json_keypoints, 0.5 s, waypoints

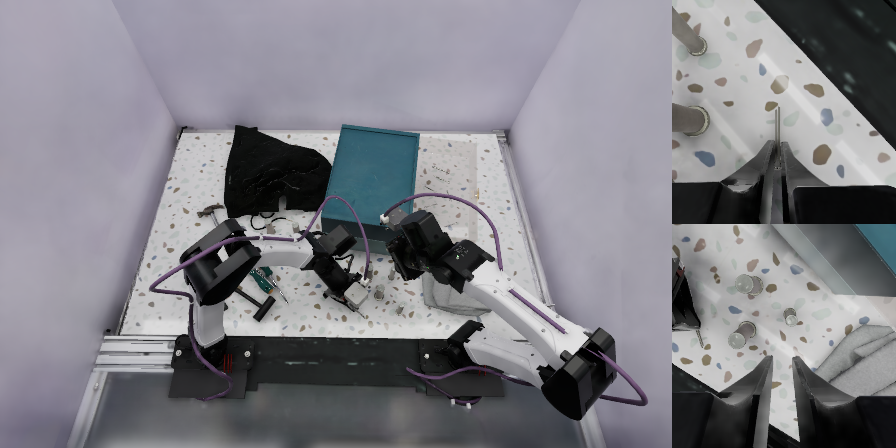R 190 -153 139, 47 35 -81, 60 -80 1, 17. L 122 -46 19, -53 -61 -59, -75 66 0, 3. Camera -184 -15 979, 50 2 -87, 2 -100 -1
{"right": {"points": [133.5, -195.7, 236.0, 179.3, -138.6, 139.1, 201.6, -168.1, 139.4]}, "left": {"points": [185.2, 27.0, 89.2, 112.8, -38.9, 18.8, 130.3, -54.1, 18.9]}}

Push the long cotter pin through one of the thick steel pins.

{"right": {"points": [134.0, -196.3, 236.7, 178.7, -138.4, 139.7, 201.7, -168.3, 139.8]}, "left": {"points": [182.5, 76.5, 128.6, 122.2, -1.5, 59.6, 139.6, -11.2, 58.1]}}
